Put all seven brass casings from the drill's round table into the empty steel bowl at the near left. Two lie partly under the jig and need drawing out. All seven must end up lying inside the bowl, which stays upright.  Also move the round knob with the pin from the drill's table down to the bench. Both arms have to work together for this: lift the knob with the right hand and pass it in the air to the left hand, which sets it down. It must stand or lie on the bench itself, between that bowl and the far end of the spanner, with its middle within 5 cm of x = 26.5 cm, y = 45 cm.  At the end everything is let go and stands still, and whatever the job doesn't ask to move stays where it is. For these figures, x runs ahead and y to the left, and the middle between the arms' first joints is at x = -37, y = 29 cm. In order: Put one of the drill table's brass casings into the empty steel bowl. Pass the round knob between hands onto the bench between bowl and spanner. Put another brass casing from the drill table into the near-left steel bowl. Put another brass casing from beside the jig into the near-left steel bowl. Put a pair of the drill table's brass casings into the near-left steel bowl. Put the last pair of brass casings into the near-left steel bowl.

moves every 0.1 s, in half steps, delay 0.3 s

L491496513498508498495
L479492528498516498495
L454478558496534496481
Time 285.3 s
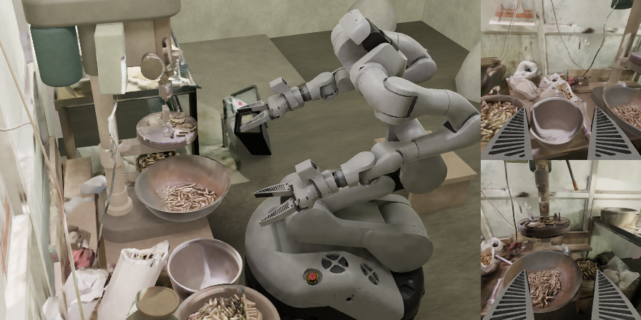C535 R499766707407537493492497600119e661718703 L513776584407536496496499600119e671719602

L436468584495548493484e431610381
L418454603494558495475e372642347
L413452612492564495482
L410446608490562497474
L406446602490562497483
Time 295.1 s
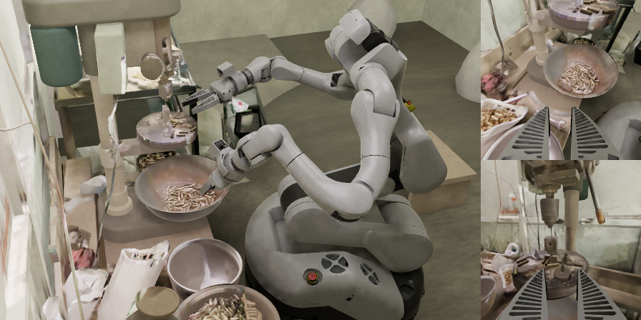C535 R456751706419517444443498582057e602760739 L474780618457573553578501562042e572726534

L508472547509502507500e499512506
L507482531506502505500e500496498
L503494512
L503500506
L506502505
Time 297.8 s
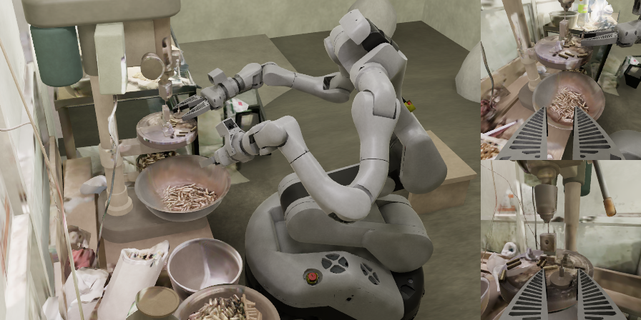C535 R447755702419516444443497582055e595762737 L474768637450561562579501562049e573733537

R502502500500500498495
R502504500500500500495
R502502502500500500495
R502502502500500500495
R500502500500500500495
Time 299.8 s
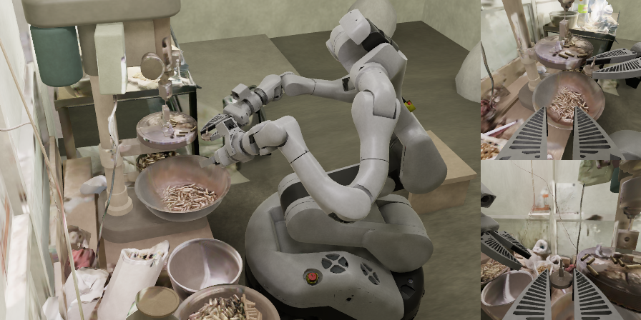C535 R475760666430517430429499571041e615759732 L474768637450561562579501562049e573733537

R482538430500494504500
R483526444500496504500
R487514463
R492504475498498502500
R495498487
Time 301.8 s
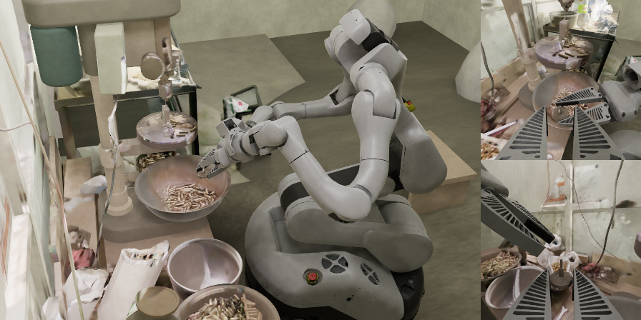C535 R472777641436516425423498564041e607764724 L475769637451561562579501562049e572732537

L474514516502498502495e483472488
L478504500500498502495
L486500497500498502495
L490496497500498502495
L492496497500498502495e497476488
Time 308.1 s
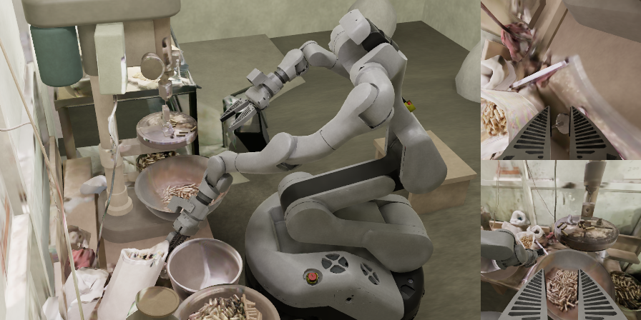C535 R489760691425549456449498586059e626750740 L434850607442574465544564563034e529731605

hold
hold
hold
hold
hold
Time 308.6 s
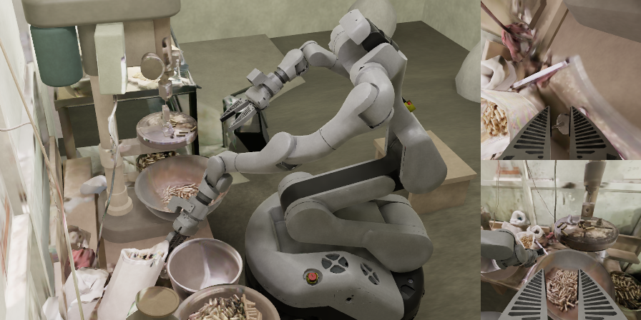C535 R489760691425549456449498586059e626750741 L433849607441573465543564563034e529731605

hold
L505490507
L513480513
L533460529504502498500
L550442543508504497500
L554430547516510496500
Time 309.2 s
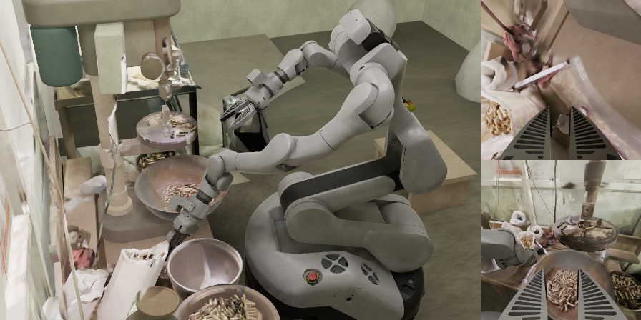C535 R489760691425549456449498586059e626750741 L433847608441573465543565563034e529732602

L554430547522516496500
L550424543526516498500
L552424541528516499500
L545404536532516503500
L539390532535516507500
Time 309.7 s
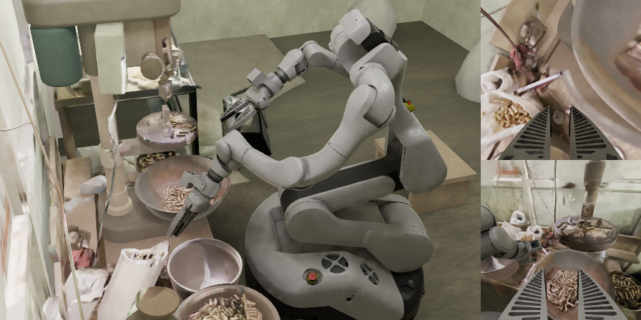C535 R489760691425549456449498586059e626750741 L444830621441578481549554569034e536739581

L538384528537514511500
L542388528539514512500
L540388528539514514500e562442391
L538386526539512514500e570432396
L530378521541510516500
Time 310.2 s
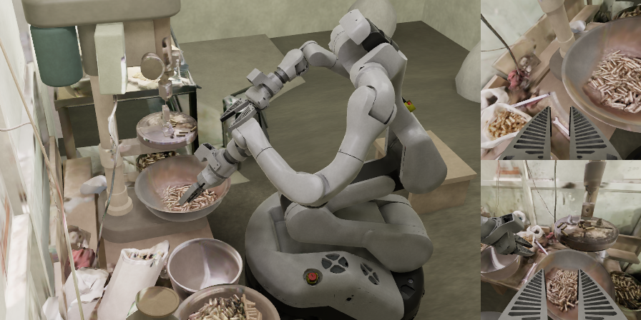C535 R489760691425549456449498586059e626750741 L455802632436575516557533575034e547735556

L534384527541510516500
L538398542539508518500
L539402554538506520500
L537424582536500521500
L531444601532494523500e522602546
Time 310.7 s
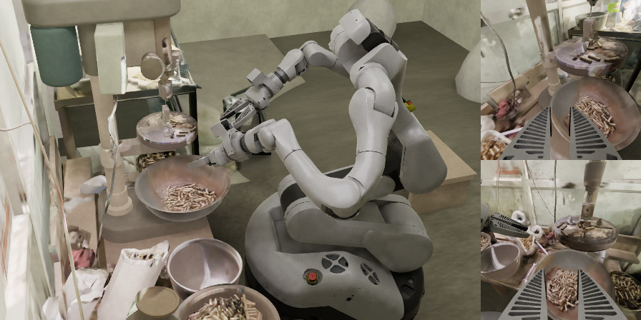C535 R489760691425549456449498586059e626750741 L462770641430552548562512578034e565724536

L523466621528488521500e500638588
L514486626522484518500
L491494600517488514500
L469502571511494509500
L466506539506496505500
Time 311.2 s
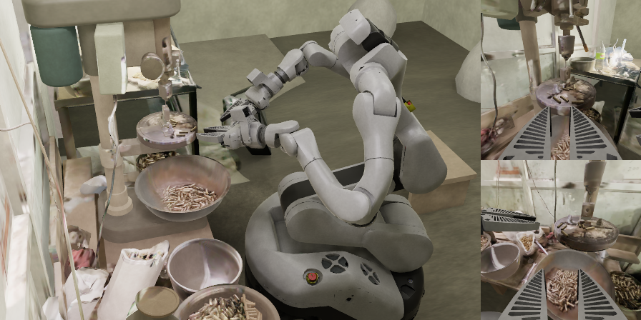C535 R489760691425549456449498586059e626750741 L469756664419523554556505583034e572739542

L476504522e493518530
L487498509e501510514
L496500504
hold
hold
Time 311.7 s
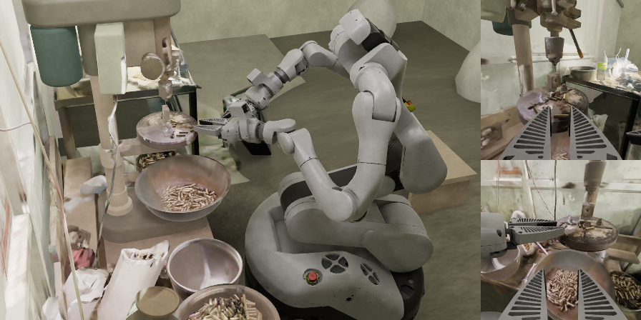C535 R489760691425549456449498586059e626750741 L464757677416515551552502585034e568752558

hold
L491512505498502502500
L485522509498504502500
L485520509
L487516507
L493508505
L500500500
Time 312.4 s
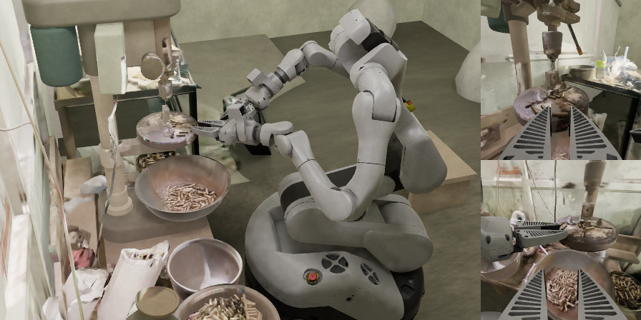C535 R489760691425549456449498586059e626750741 L462760678416515553553503584034e568752558

L500500500
L496496504
L498492504
L500492502
L502496500
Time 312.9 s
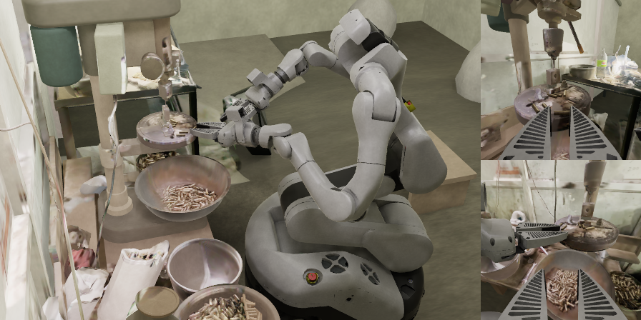C535 R489760691425549456449498586059e626750741 L461761678416515552553503584034e568752558

L502496500
hold
hold
hold
hold
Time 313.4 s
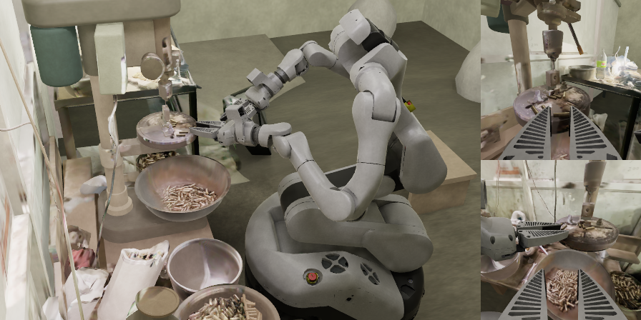C535 R489760691425549456449498586059e626750741 L461760678416515553554503584034e567752558

L498500504
L495500508
L495502508
L495504506
L496502502498500500495
L498500502498500500495
L500500502500500500495
L502498502502500500495
L502498502502500500495
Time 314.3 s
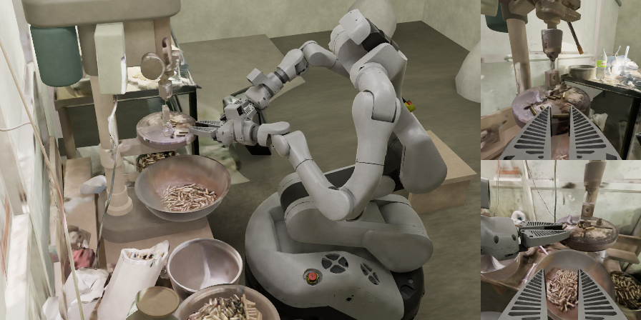C535 R489760691425549456449498586059e626750741 L460761679416516552554503584032e566752559

L500500502500500500495
L500500502500500500507
hold
hold
hold
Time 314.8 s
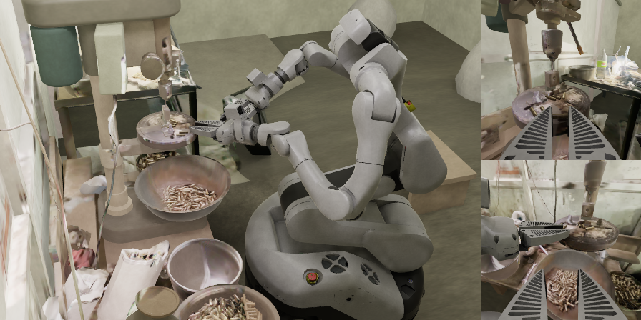C535 R489760691425549456449498586059e626750741 L460760680416515553554503584029e566752559

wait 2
L507488495
L515474489
L525470452497504494500
L530474418491510487500
L528492392485514485500
L523512380482518480500e554404397
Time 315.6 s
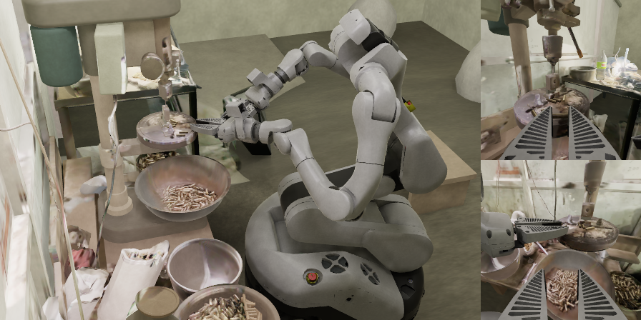C535 R489760691425549456449498586059e626750741 L462757677416516553554503584029e567750557

L522538373478516476500e554398411
L525560378476514474500
L519576379475512472500
L515584381473510471500
L513584385472508473500
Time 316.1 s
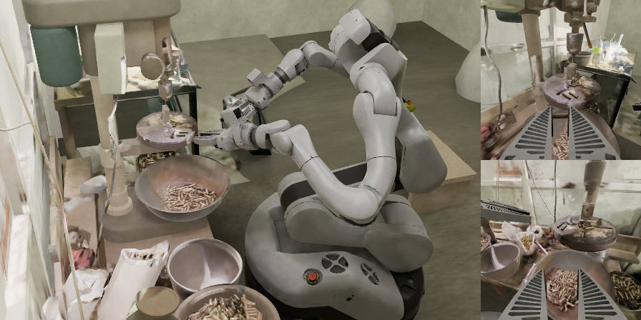C535 R489760691425549456449498586059e626750741 L467756649428536559564502576029e577729535

L512584389474506476500e497456490
L510584390474506476500e486474495
L510586394474506474500
L506582396472506475500
L500574394472506477500
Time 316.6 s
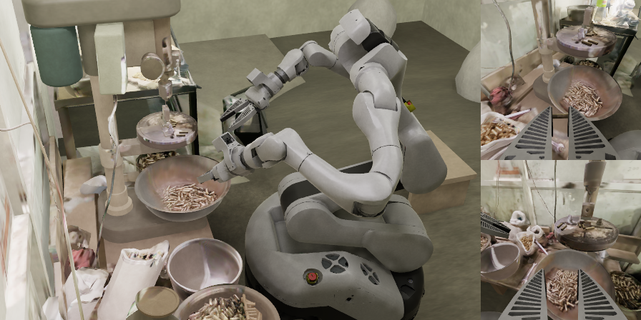C535 R489760691425549456449498586059e626750741 L471777620446564554572502570029e579711527

L499576403476504480500
L494580409478504482500
L497592429482504482500
L491596441485504485500
L491606465489504489500
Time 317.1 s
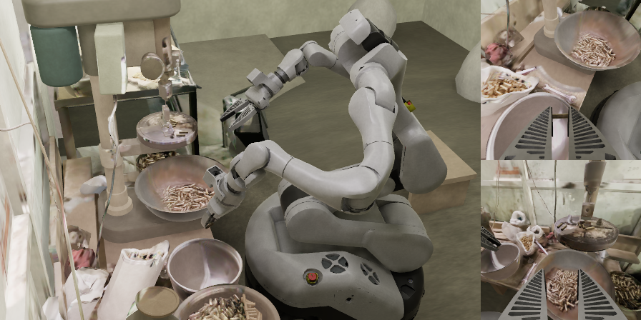C535 R489760691425549456449498586059e626750741 L475802595467586538576501565029e570707528

L488612479493502493500
L490614499
L491612509498502498500
L497596516
L496576518e491548529
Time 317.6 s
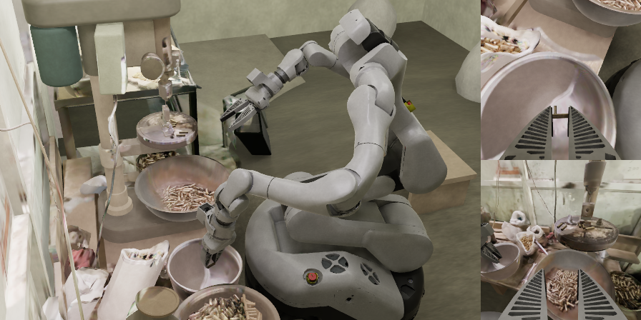C535 R489760691425549456449498586059e626750741 L475831582478593528578499563029e559714534

L497550512e498536520
L507536515
L501516508502500500516
L500506504502500500516
L500500500500500500510
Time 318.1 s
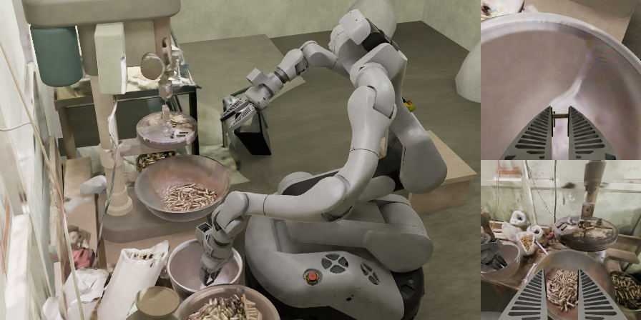C535 R489760691425549456449498586059e626750741 L474851584479594527578499562029e555725540

hold
hold
hold
hold
hold
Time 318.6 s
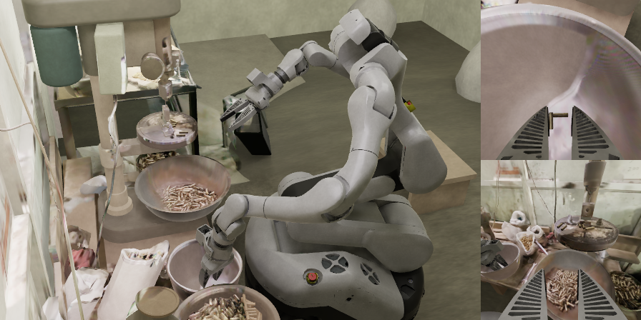C535 R489760691425549456449498586059e626750741 L474852585479594528578499562043e555725541

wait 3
L500484498
L500468496
L503428492
L505398490
L503376492502500502500
L504368498
L503368516504500502500
L499370532506500505500
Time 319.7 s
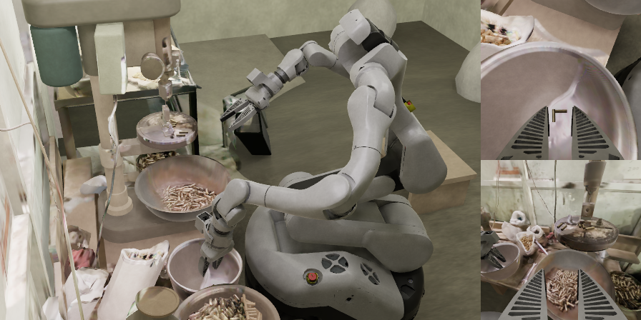C535 R489760691425549456449498586059e626750741 L474835584479594528578499562043e558719536

L499380552507502507495
L498390564509502507495
L495406576509502507495
L494416584509502509495
L493420592511502509495
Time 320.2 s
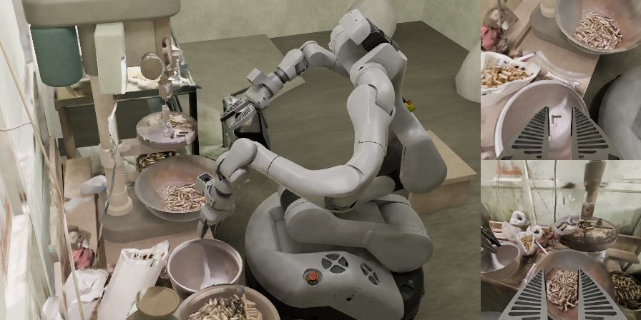C535 R489760691425549456449498586059e626750741 L474802592475591533578499562040e561708531

L480414583511500511495
L478408588511500513495
L481406599513502513495
L478408604513504513495
L476412610513502513495e451486528
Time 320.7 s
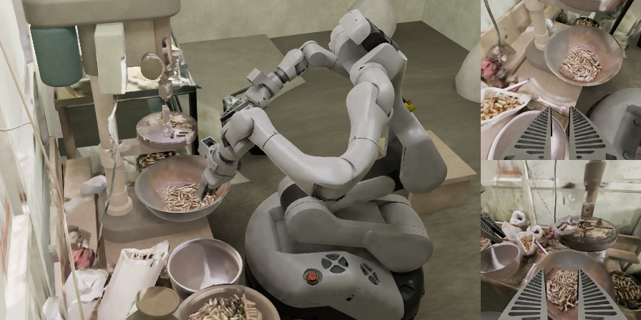C535 R489760691425549456449498586059e626750741 L472781614469585542579499562031e556702532

L471422616515502513495
L461422621517502514495
L460438627517502512495
L456446630517502514500e443490549
L451460634519504512500e447492553
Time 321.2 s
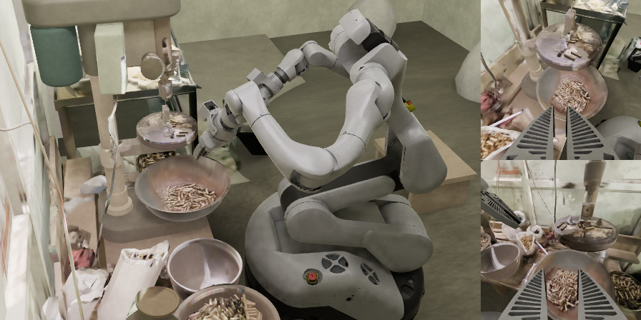C535 R489760691425549456449498586059e626750741 L467761641460576552580501560021e544699539

L436460627519502514500
L444476625517502512500
L453488622515504509500
L461508597512502505500
L467524573508502503500
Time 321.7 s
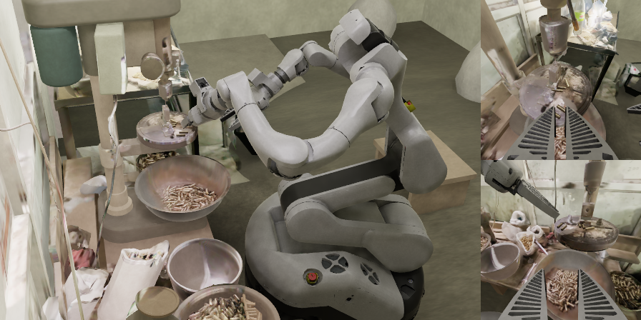C535 R489760691425549456449498586059e626750741 L453751672453563562581502559018e531700552

L480524546
L489518527
L495510512
L499504506
hold
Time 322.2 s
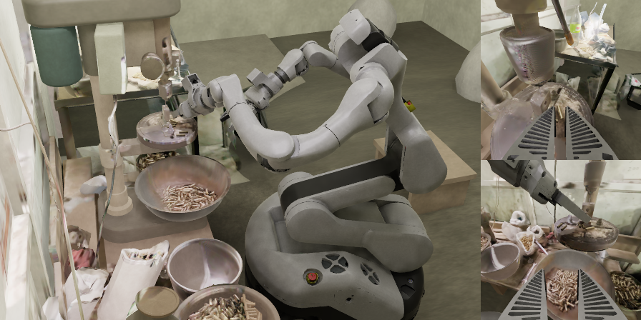C535 R489760691425549456449498586059e626750741 L445755690452557567582502558018e524704564

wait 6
L498504502
L496508504
L496510504
L497508506
L497508506
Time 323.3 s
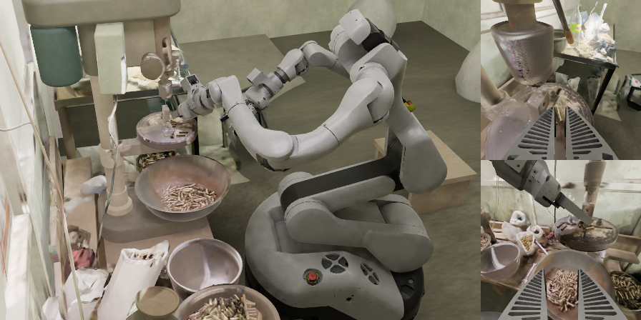C535 R489760691425549456449498586059e626750741 L444756691452556567582501558018e523705565

L497510506
L496510504
L498508504
L498508504
L498510502
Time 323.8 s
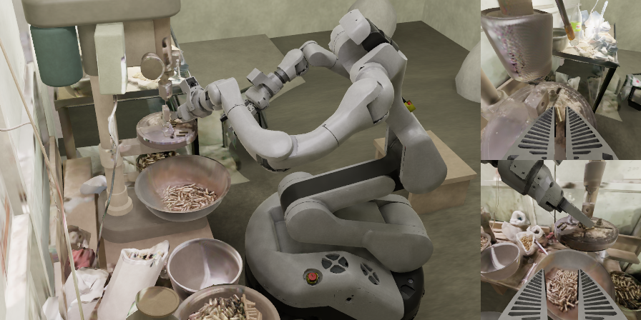C535 R489760691425549456449498586059e626750741 L443759692452556567582501558018e523706567

L498508502
L498506500
L498506500
L498504500500498500495
L498502498500498500495
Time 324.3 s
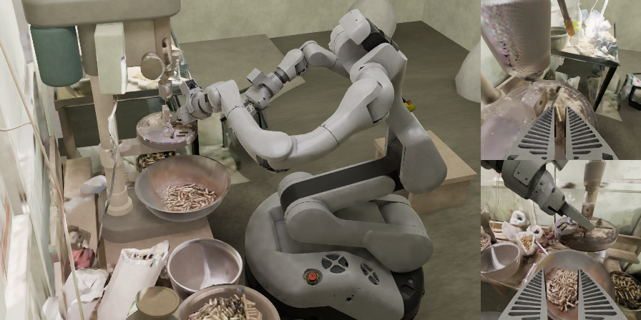C535 R489760691425549456449498586059e626750741 L443761693452556567582501558018e523707567

L500502498500500500495
L500502498500500500495
L500500498500500500495
L500500498500500500495
L500500500500500500495
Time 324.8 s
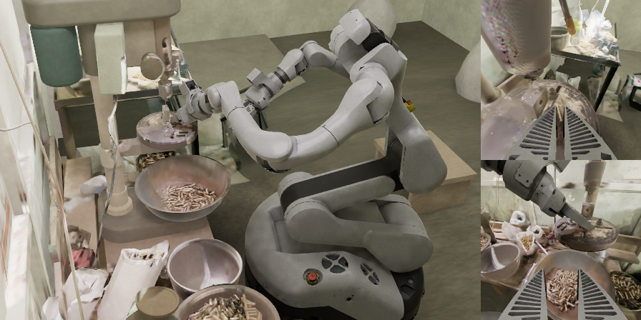C535 R489760691425549456449498586059e626750741 L442761693451556567581501558010e523707567

L500500500500500500495
L500500500500500500507
L505486494
L509470489
L526462458496500496500
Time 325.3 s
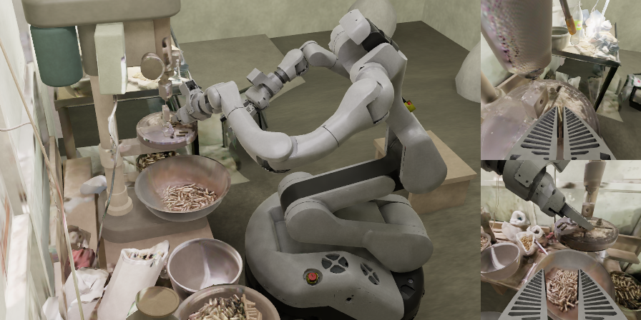C535 R489760691425549456449498586059e626750741 L442761693451556567581501558008e523707567

L539458427493500493500
L548478396489498493500
L555500379485498493500
L558514371483498490500
L556518369485498489500
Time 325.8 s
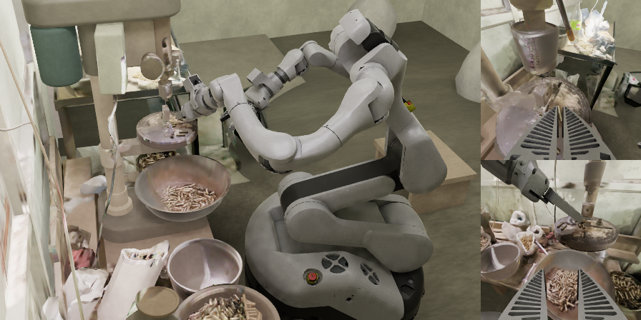C535 R489760691425549456449498586059e626750741 L449754683453560565581500558008e527703560

L548528368485496489500
L546540370483496488500e562452435
L542552375483498488500e561454443
L528548376487498491500
L523568380485498489500
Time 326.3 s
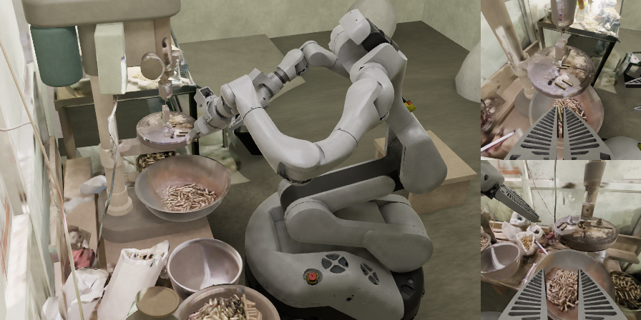C535 R489760691425549456449498586059e626750741 L463758651459572556580500560008e540697542

L525582384485496487500
L520588391487498487500e540486478
L518592393487498489500e534486483
L506578396489496491500
L505582398489496491500
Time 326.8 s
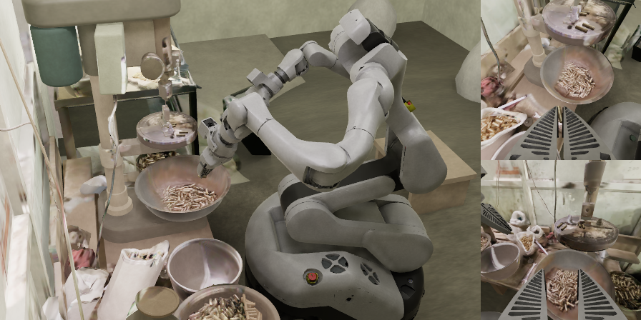C535 R489760691425549456449498586059e626750741 L471776622467583545580499560008e553692532

L507592404489498491500
L506598410489498489500
L499606426491498491500
L492612439493498493500
L488622459497500494500
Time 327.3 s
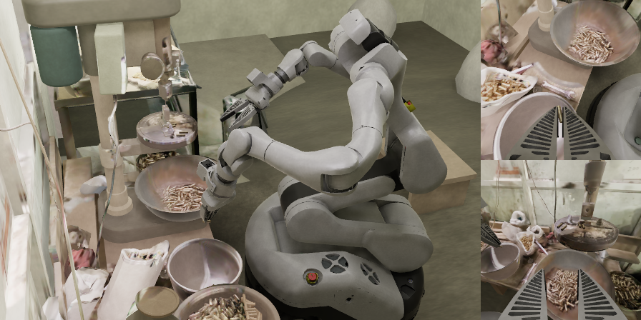C535 R489760691425549456449498586059e626750741 L474799595474590534579500562008e557693530

L482628472496500496500
L479626492e464574537
L477620506e466578543
L489606515
L488586517
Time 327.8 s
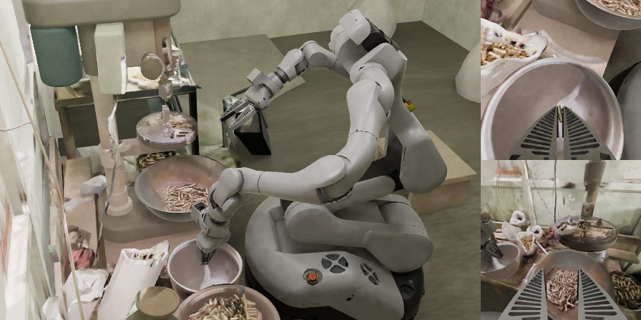C535 R489760691425549456449498586059e626750741 L470829581478593528578500563008e551703534

L487554513
L493532511
L495514508500500498516
L499504506500500498516
L498500502500500500510
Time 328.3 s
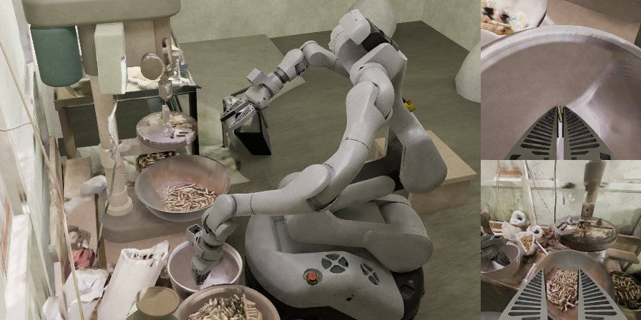C535 R489760691425549456449498586059e626750741 L466850582478594528578499563008e545716543

hold
hold
hold
hold
hold
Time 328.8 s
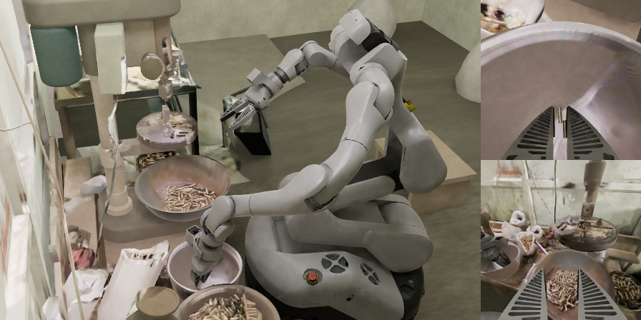C535 R489760691425549456449498586059e626750740 L466852583479594528578499563022e544716544

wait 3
R491490493500506504500 L502484498
R481480484497512508500 L506470499
R461462466495522516495 L514436495
R444450457494530522495 L523410494
R432446452494534524495e476530458 L524390482500496502500
R426448451494534526495e461532466 L524384474500494502500
R412464450493534528495 L520386458502486502513
R400476449493534528495 L513388445502480502513e566454462
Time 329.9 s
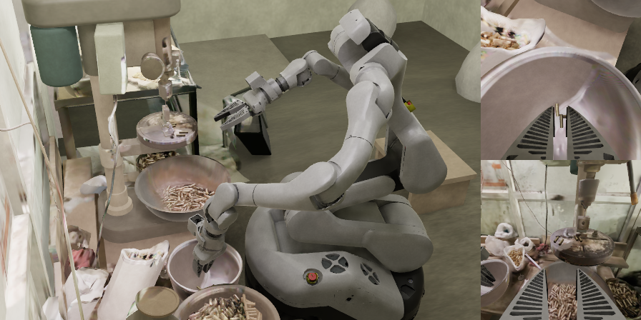C535 R481754682413539469466497594053e625755730 L469837582479593528578499563022e549709538

R407490463496524522495 L509400427502472504521e569458468
R418496478497516514495 L521422424504466502516
R445502491497508508500 L507432408504462504525
R464500497 L497440405504460504519
R484500501 L496460415504464504520
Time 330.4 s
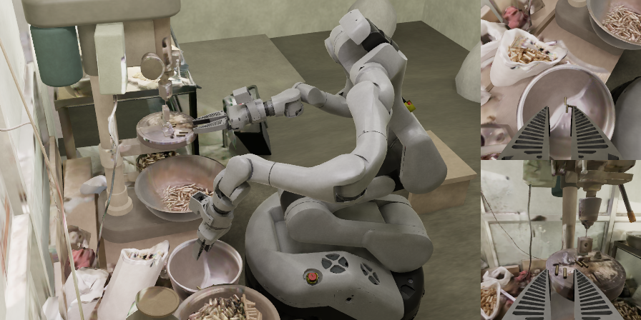C535 R460751670402521492492497600042e613763719 L470808571469591527566500575043e563696528

R494496501 L495472427504470504513
R496494500 L496482453502480502511
R496494502 L497488472500488502506
R498496502 L501496490
L502500496
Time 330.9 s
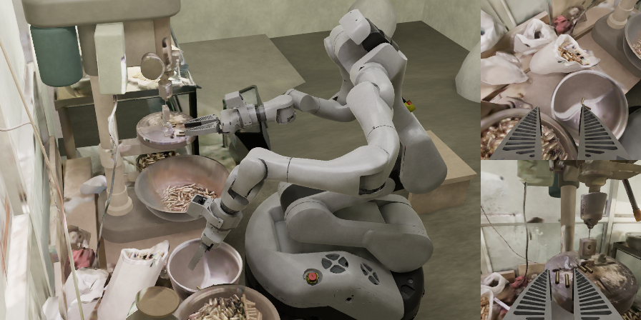C535 R455752669402518494494498600041e608765716 L468795552458589519541500591075e574688525

hold
hold
hold
hold
R496502500
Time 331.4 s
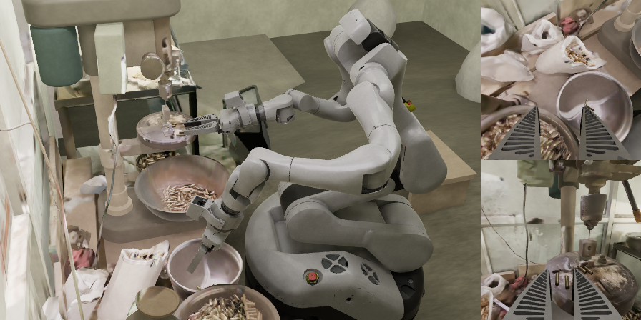C535 R454751669402518494494498600041e607765716 L468794549457589517537500593078e575687525

R492504499
R492506501
R492506501
R490506499
R494502499
R494502499
R492506499
